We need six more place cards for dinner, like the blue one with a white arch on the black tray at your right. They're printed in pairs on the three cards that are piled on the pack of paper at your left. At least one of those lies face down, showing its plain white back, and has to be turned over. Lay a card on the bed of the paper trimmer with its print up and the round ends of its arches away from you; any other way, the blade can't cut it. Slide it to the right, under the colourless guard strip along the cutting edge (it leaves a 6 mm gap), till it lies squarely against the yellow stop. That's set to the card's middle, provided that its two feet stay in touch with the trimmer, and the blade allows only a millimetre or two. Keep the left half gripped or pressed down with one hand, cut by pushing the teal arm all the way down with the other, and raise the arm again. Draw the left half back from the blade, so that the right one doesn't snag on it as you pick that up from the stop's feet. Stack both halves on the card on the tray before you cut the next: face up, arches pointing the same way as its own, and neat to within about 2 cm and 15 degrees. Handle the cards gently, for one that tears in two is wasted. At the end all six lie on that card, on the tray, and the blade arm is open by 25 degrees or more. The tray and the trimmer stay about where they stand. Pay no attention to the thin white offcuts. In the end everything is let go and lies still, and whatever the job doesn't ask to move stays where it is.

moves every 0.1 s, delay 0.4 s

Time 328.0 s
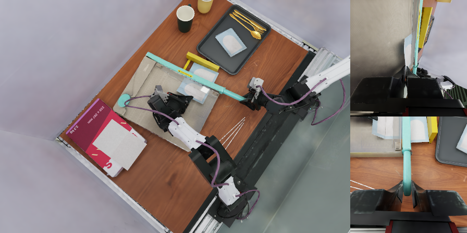C577 R576721323427556540548500588022 L519721327540552575524414546001

R501505498
R501505498
R501505498
R501505498
R501505498
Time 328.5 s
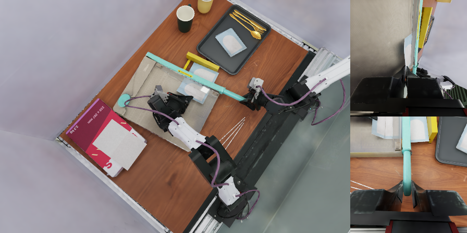C577 R576721323427556540548500588022 L519721327540552575523414546001

R501505498
R501505498
R500491499497501496490
R499476500496501493490
R498464501495500491490
R496452501495500490490
R495443502495500492490
R494441503495500494490
R492439504495499495490
R490437505495499495490
R489438506496499495490
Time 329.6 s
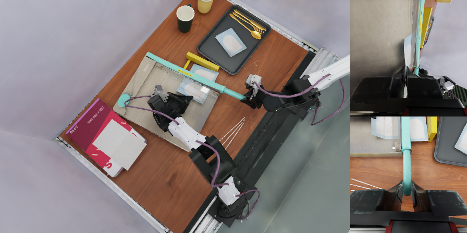C577 R576714324435566538549498587022 L519721327540552576524414546001

R487440506496499495490
R486442508496500495490
R485443508497500496490
R483443509497500496490
R482443510497499497490
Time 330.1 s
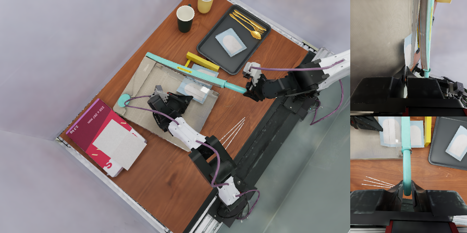C577 R573698325443575533548499587022 L519721327540552576524414546001

R481445510497499497490
R480445511497499497490
R478445512497499498490
R478447512498499498490
R484461509
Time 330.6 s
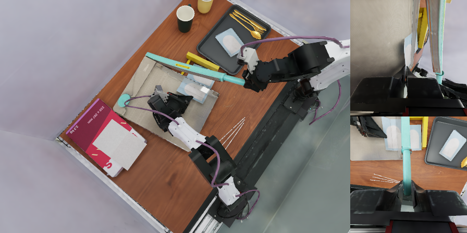C577 R568680328454584527549498587022 L519721327540552576524414546001

R490474506500499504490
R494485503501499506519
R494486502501500506519
R495486503502500506517
R502488505503500503500
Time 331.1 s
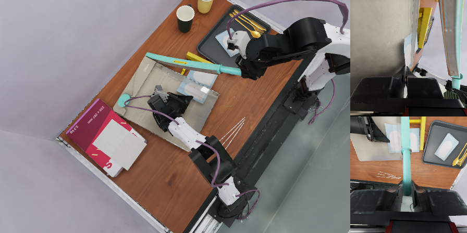C577 R562668331462589524549498587022 L519721327540552576524414546001

R506494505503500500500
R507497505503500499500
R507498505503500498500
R518490499503503503500 L498500496
R529482492503505507500 L496499492
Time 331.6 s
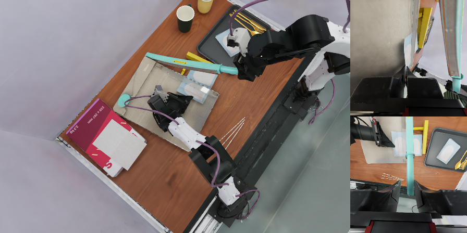C577 R559665330456587522548503588040 L519721327540552576524414546001

R539476486502507511500 L495499488
R531480489501507510500 L496499489
R524494494498511512500 L494499485
R518510498496515512500 L492499481
R512533499492517512500 L491498478
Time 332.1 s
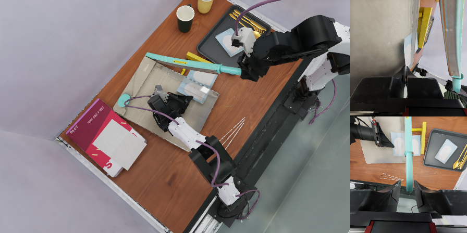C577 R562662329453585525548502587040 L519721326540552576524414546001

R503538500488518516500 L489498475
R494540503485519520500 L489498474
R488541503484520522500 L490497474
R485541503483520522500 L493497480
R485542504483520523500 L497497486
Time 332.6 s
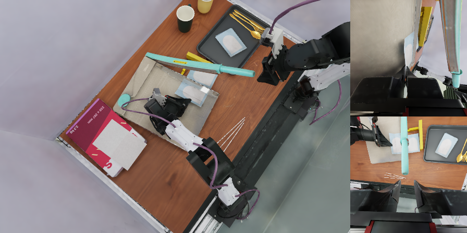C577 R576664326444578528558513581040 L516722322542550576523413544001

R485541505483520523495 L500497491
R486540506483519523495 L501497493
R483538507483519523495 L501497493
R481537509483519523500 L501497494
R477536510483519523500 L500497495
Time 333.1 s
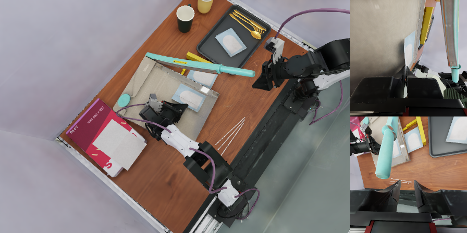C577 R577680327436571527567535566040 L514722317542550576523413544001

R475534512482519523500 L499497498
R471531514482519523500 L499498500
R468528516482519523500 L498498501
R464529516483518523500 L498498501
R463530517483517522500 L498498501
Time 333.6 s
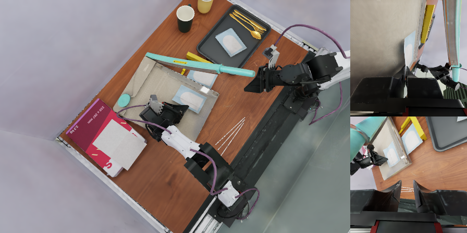C577 R574700330427561530568561541035 L514721315542551575523414546001

R472518513487513519500 L498498502
R474511513488512519500 L498498502
R477506511489511519500 L499498502
R479513513489511517500 L499498502
R489515511492509511500 L499498502
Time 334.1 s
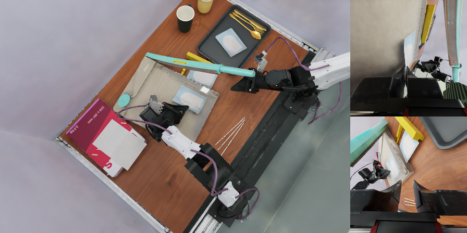C577 R564715335424554536562577516035 L514721315541552575523415546001

R491511510493508511500 L499498501
R492506509494507511500 L499499501
R494510510494507509500 L499499501
R498514510494506506500
R500512510495506505500
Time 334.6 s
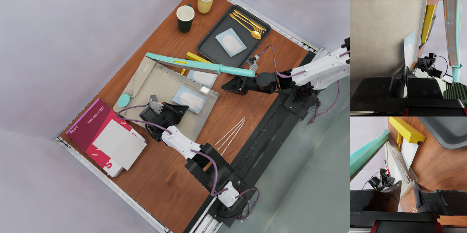C577 R556717338419545538550587502035 L514721315541552575523415546001

R500511509495505505500
R501513508496505504500
R501514508496505503500
R502512507496504502500
R504509506497503502500
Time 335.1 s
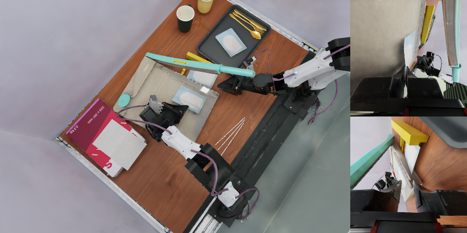C577 R552719339418540540542590496035 L514721315541552575524414546001

R504506506498503501500
R505506505
R506508505
R506509504
R506509504
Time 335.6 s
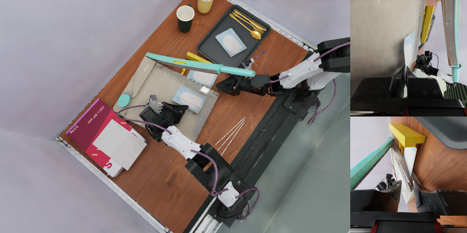C577 R551721341418538542538592491035 L514721315541552575524414546001

R506508503
R505505501
R502501500
hold
hold
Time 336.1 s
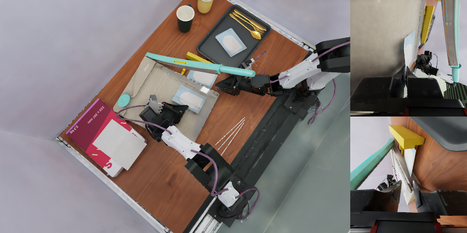C577 R552722342419539543539592490035 L514721315541552575524414546001

hold
R494505506
R490509511
R487511512
R482504509
R476493503500496504500
R474488502501495505500
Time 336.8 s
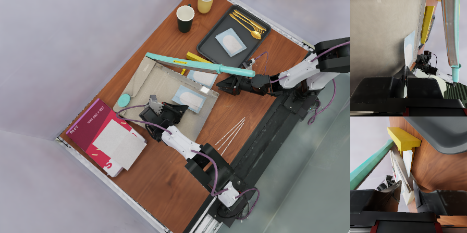C577 R552725344420540545540591489035 L514721315541552575524414546001

R480491500501496504500
R483494499501496502500
R484495499501496502500
R482494500501496502500
R482494502501496501500
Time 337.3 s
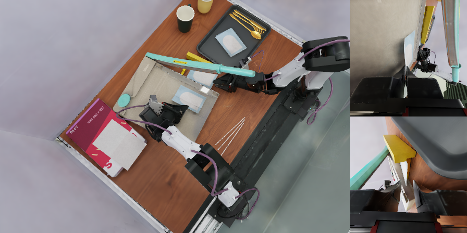C577 R549728348421541546540591487035 L514721315541552575524414546001

R483494501501496501500
R485494499501496501500
R489497497501496500500
R492499496501496499500
R492499496501497500500
